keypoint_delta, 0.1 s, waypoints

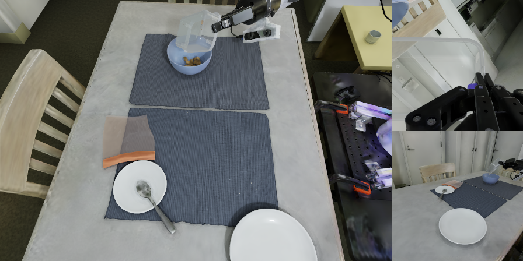R 53 394 514, -76 -6 -65, 54 -62 -57, 5. Camera 595, 0 89 46, 100 0 0

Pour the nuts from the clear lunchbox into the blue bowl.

R496506510505481497502488503
